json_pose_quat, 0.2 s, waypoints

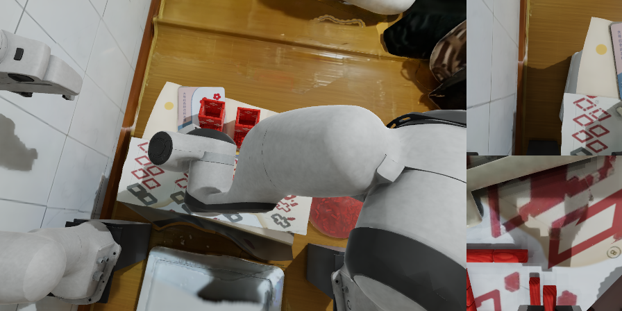R 285 68 38, 15 -30 -94, 88 47 -1, 6. L 331 408 313, 2 -1 -100, 3 -100 1, 78. Camera 114 -10 806, 25 3 -97, 11 -99 0
{"right": {"position": [0.285, 0.068, 0.038], "rotation": [0.145, 0.505, 0.846, -0.093], "gripper": 0.006}, "left": {"position": [0.331, 0.408, 0.313], "rotation": [0.006, 1.000, 0.015, 0.011], "gripper": 0.078}}

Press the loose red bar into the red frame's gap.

{"right": {"position": [0.270, 0.072, 0.032], "rotation": [0.149, 0.498, 0.849, -0.089], "gripper": 0.000}}
